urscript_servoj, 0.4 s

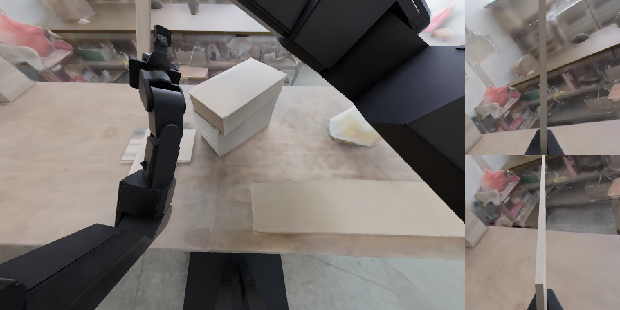R joints -85 -3 64 -87 -99 -60 20, 658 186 487, 73 62 -28, 44 -74 -50, 2. L joints 22 -9 -15 114 -41 11 -55, 607 241 361, 89 43 14, 44 -74 -51, 2. Torso joints 42. Base. Camera 218 24 526, 50 0 -86, 0 -100 0
servoj([-1.4847, -0.0477, 1.1103, -1.5185, -1.7242, -1.0494, 0.3459]) # right
rq_move(249) # right
servoj([0.3792, -0.1560, -0.2677, 1.9963, -0.7137, 0.1853, -0.9559]) # left
rq_move(250) # left
set_torso([0.042])
set_base([0.000, 0.000, 0.0000])

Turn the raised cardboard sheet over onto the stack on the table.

servoj([-1.4861, -0.0477, 1.1103, -1.5185, -1.7242, -1.0460, 0.3457]) # right
rq_move(120) # right
servoj([0.3806, -0.1563, -0.2664, 2.0208, -0.7137, 0.1809, -0.9536]) # left
rq_move(255) # left
set_base([0.000, 0.000, 0.0003])
